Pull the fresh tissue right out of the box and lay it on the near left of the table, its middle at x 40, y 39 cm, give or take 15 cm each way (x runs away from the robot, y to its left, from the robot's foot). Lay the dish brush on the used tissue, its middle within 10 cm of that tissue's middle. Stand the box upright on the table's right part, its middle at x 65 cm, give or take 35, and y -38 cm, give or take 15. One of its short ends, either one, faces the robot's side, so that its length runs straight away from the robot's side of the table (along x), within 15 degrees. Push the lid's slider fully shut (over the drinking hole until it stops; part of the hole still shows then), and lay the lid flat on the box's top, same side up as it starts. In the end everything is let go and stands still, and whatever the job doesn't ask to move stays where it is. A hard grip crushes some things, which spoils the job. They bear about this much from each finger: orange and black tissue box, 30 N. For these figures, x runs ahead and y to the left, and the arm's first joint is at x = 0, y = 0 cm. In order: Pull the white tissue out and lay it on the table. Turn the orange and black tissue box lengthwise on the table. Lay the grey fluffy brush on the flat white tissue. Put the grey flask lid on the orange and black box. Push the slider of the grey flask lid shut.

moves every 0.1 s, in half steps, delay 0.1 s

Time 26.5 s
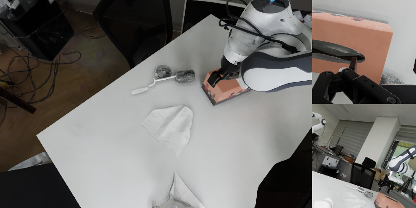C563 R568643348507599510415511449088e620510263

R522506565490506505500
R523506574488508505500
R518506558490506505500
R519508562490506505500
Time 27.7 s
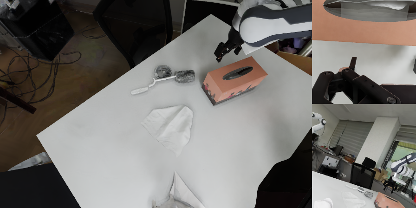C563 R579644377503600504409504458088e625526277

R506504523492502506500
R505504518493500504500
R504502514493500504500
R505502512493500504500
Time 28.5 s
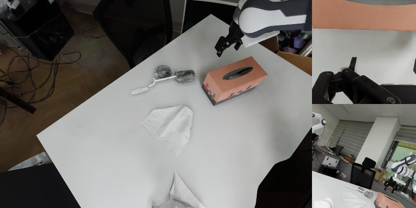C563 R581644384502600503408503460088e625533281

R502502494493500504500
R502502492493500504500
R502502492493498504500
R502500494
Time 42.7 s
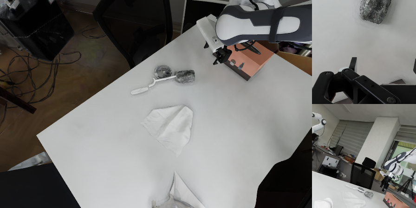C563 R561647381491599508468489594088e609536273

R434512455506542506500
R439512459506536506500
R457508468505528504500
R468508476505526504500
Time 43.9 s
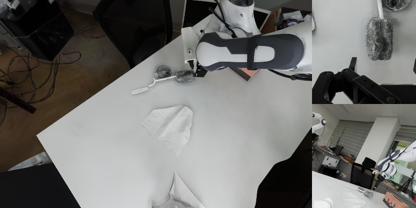C563 R543652370487598514499486599088e601536266

R489508496504512499500
R494506500504510499500
R497504503504508499500
R499502504504508499500
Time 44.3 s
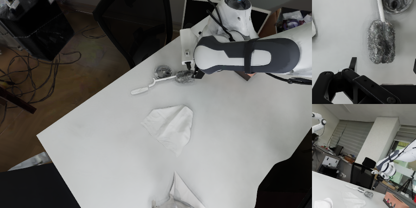C563 R542653369488598515502486599088e600537265

R497502503504508499500
R497502503504508499500
R495502503504506499500
hold
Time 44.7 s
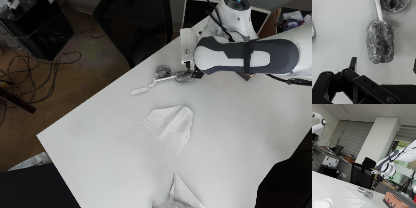C563 R542653370488598516504485599088e599537265

hold
hold
hold
hold
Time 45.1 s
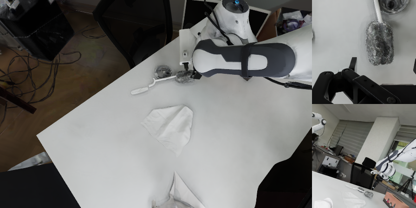C563 R541653370488598517506483598088e599537265

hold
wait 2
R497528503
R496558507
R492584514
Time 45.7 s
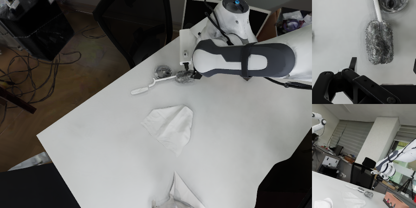C563 R542654370489598517506483598088e598538265

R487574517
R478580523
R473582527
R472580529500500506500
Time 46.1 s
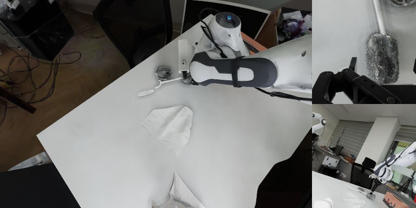C563 R543665370491598517505483598088e597546266

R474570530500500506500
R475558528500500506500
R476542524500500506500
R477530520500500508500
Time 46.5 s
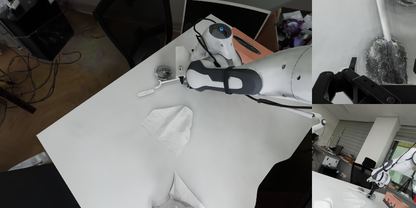C563 R542675372491598518505483598088e597556269

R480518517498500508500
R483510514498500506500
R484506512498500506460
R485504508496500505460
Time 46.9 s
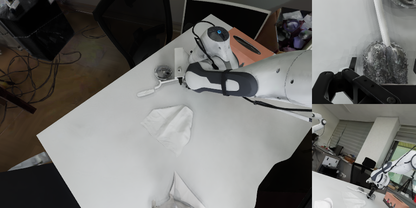C563 R541678373490598518505482598086e598560270

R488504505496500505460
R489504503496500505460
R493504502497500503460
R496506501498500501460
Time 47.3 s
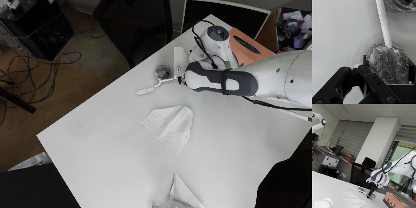C563 R539678374489598518505482598053e599561270

R498506499498500501460
R499504498498500499460
R499504496498500499460
R499504496
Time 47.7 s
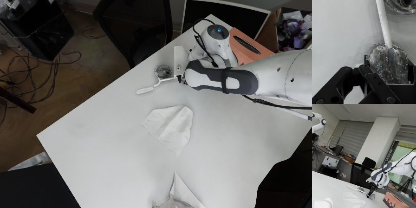C563 R539678375488598517506483598052e599562271

R499504496
R501504496
R501504496
R501490496
R502474494
R502448494
R504420493
R505386489
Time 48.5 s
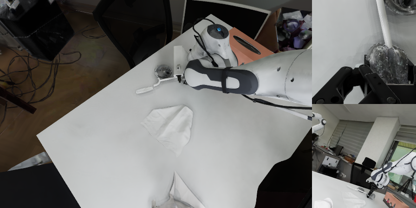C563 R538677375488598517506483598052e599561271

R513362483
R518384481
R523418478
R527452479
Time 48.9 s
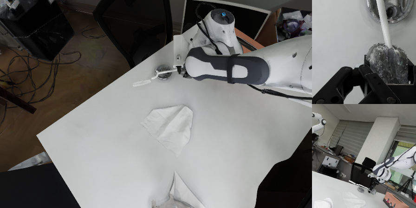C563 R536664375486597518507483598052e599553270

R529474482500498494490
R525480487502496494490
R522480490
R519486491
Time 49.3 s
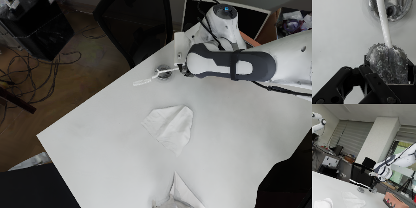C563 R537660374487598517506484598052e599548268

R519498491
R518510495
R511514497
R504512501
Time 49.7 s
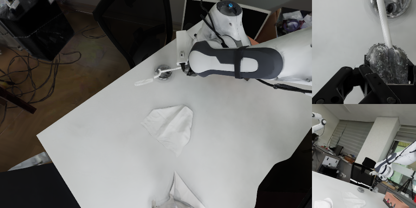C563 R539658373488598517505483598052e599544267

R497506503
R494502505
R494500506
R494500505
R494500505
R494500505
R494500505
R494502505
R497502503
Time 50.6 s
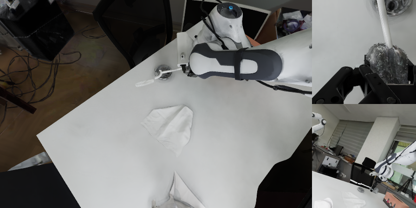C563 R540658373488598518505483598052e598544267

R497504503
R499506502
R499506502
R499504502
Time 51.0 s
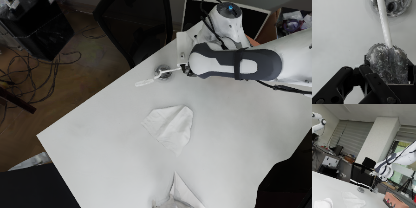C563 R539658373488598518504483598052e598544267

R501502502
hold
hold
hold
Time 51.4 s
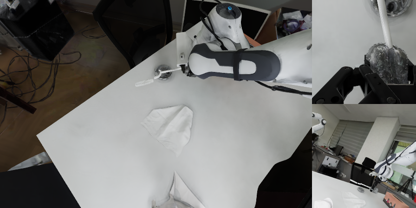C563 R539659373488598518504482598052e598545267

hold
R499500496
R499500496
R499500496
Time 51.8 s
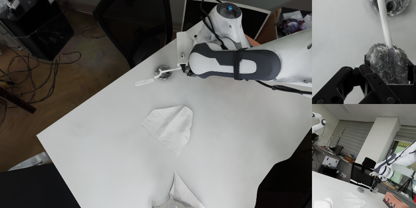C563 R540659374488598518505482598052e599545267

hold
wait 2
R497498470
R493498439
R493498412
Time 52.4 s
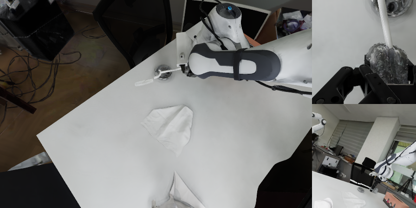C563 R539659372488598517505483598052e598545267

R497492420
R500488410
R506484406
R509484396
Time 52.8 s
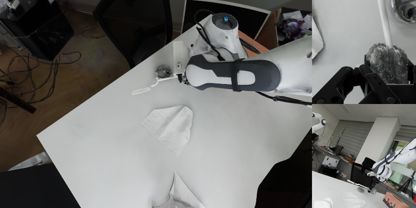C563 R536661362488598516504484599051e596540263

R514482414
R513482410
R514482406
R513482397
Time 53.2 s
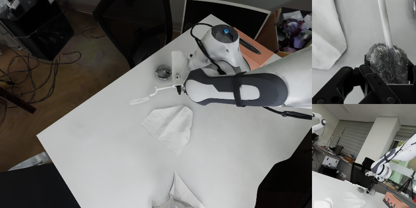C563 R534661350489598516503484599051e594534257

R513482416
R514484414
R514486412501504502490
R515488404503506503490
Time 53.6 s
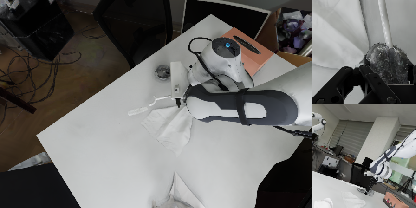C563 R533661338489598516503485599051e592528251

R515486423503504503490
R515500423503504503490
R515512423503504503490
R517518432503504503490
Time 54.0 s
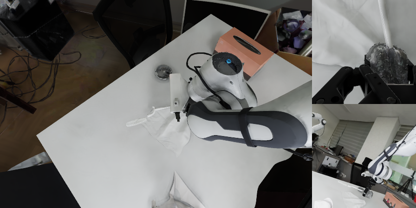C563 R532663326489598515503485599051e591525246

R516536442505504504490
R515550452505504504490
R516554474505506504490
R517554491506506502490
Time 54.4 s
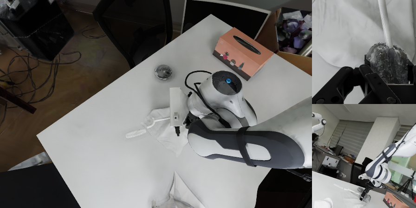C563 R531669316489598514503486599051e590525243

R517536505508504502490
R512518514508504502490
R507504517507504504537
R508500515505504504537
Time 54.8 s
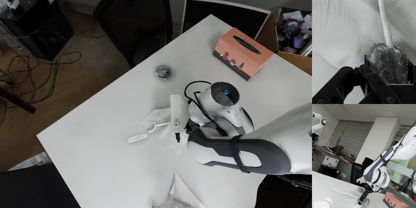C563 R533675314489598515503486599051e588529244

R508500515505504504537
R508502515505504504529
R509502511504502501520
R508502507502500501510
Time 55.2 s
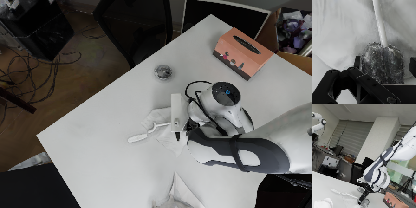C563 R533675316488598516506484599082e588529244

R505500504
R504498501
R502496501
hold
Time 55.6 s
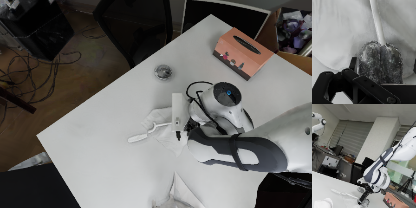C563 R533675316488598517506484598088e588529244

hold
hold
hold
hold
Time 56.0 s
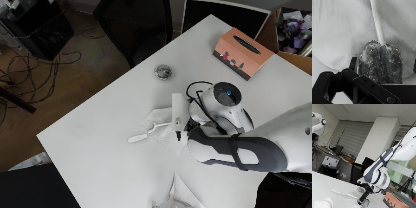C563 R533675316488598517505484599088e588529244

R507460492
R510424486
R517390478
R521368467
R522398463
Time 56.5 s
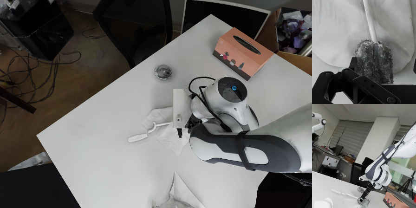C563 R533667318487597519506482598088e590524242

R522436463495500496500
R522472469495500494500
R519494479496500493500
R515502484498500493500
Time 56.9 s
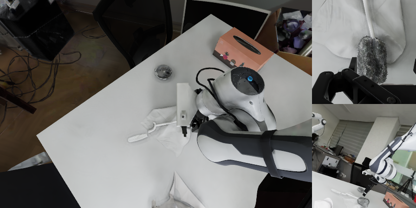C563 R534656315486597518506482598088e594515237

R510500488
R505496491
R502496494
R501494496
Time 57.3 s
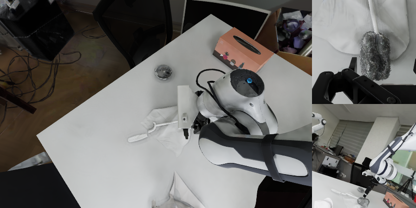C563 R536657313488598518504483598088e593515236

R501494498
hold
hold
hold
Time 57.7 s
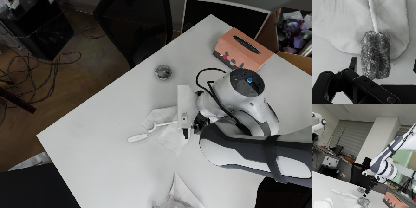C563 R536656313489598517505483598088e594515236

hold
hold
hold
R495490517505486497460
R494476534511472493460
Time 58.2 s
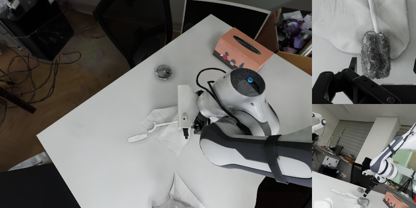C563 R536656313489598517505483598087e594514236

R491466551517460491460
R486460565520452489460
R482466572520448489466
R479474577520446489476
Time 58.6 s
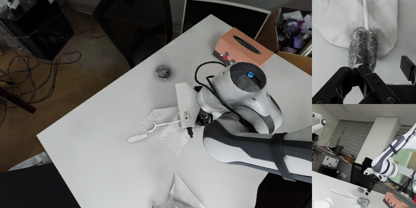C563 R536652319490597523488476596050e595513236

R479486575522446490487
R479494575522446490500
R478502579524446489500
R475508580524446489500
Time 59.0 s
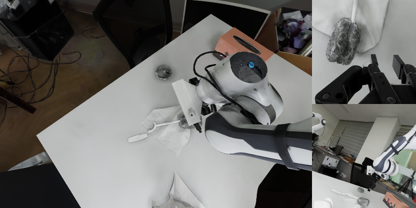C563 R535647327490595529463470588031e595514238

R472514584524446489500
R471516587524446489500
R471518587524446491500
R469520587524446491500
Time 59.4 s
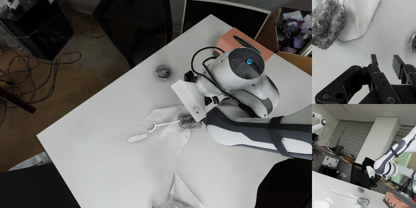C563 R534646337489593536441465573031e595516242

R468522584524446491500
R469524582524446491500
R467526580522444490500
R468528576522444490500
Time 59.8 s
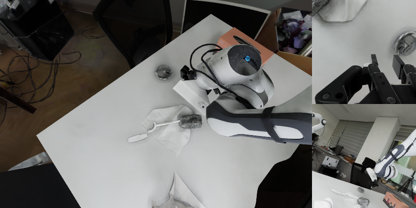C563 R533647347485590542423463553031e596520248

R469532581524444491500
R469534582523446492500
R469540582523446492500
R468546584523446492500
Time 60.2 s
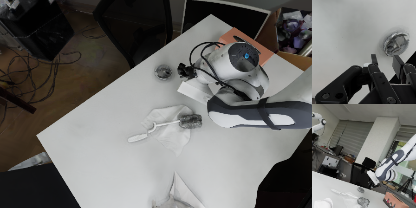C563 R531648356480587545411464528031e598526256

R469552582524446491500
R469556581524446491500
R471546560518460495500
R473544554518462497500
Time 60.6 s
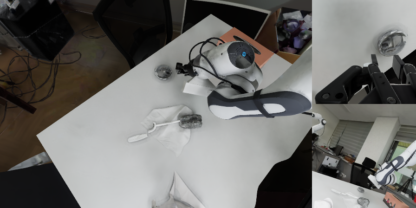C563 R530653365474584548405469503031e601533264

R473542548517464499500
R473540546515464498500
R480534540513474500500
R482532538512476502500
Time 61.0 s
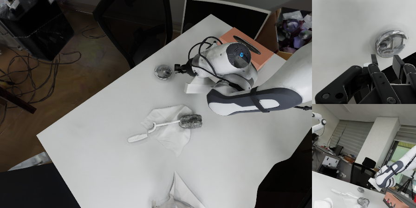C563 R528657370470582548405473487031e603540270

R481528534512478502500
R482530530510478501500
R484530531510480501500
R486530531510480501500
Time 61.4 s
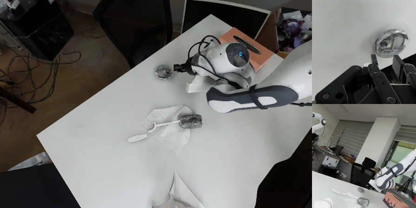C563 R527659373467581548406475478031e605544273

R487530529510480501500
R487528528510484501500
R491524522508488502500
R490520518505490504500
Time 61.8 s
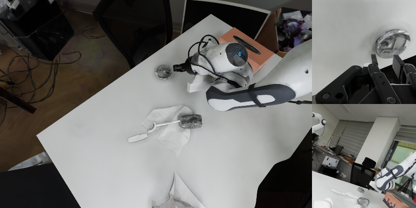C563 R527661375465581548407477471031e607547275

R490518514505492504500
R492516512505494504500
R495516511503494503500
R495518509503494503500
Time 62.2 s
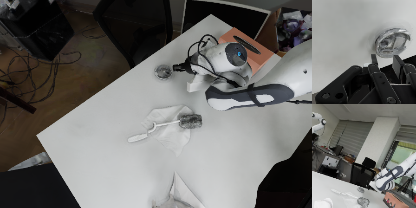C563 R526661376465580548408478469031e608549276

R497516510503496505500
R498512508
R498506506
hold
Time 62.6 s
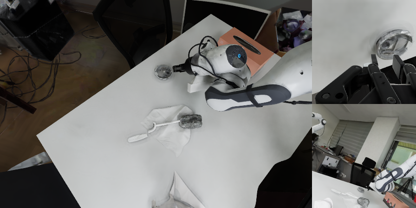C563 R526663377462579548409477467031e608552277

R496496499
R497494497
R501496498
R503498497
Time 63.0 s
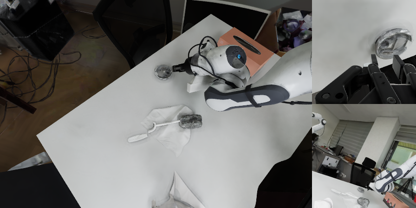C563 R525663378461578549409476466031e609553277

R503500497
R503500497
R503500497
R503500497
R503500497
R503500497
